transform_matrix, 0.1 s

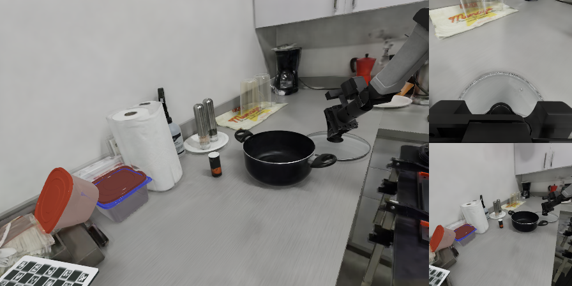R 325 -285 52, 57 -48 -67, -64 -76 0, 42. Camera 174 592 466, 61 -65 -44, -77 -63 -13
matrix: 0.515 -0.644 0.565 0.325 -0.434 -0.765 -0.476 -0.285 0.739 0.000 -0.673 0.052; gripper: 0.042

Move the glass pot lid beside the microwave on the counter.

matrix: 0.478 -0.657 0.583 0.329 -0.418 -0.754 -0.507 -0.289 0.773 -0.001 -0.635 0.051; gripper: 0.000
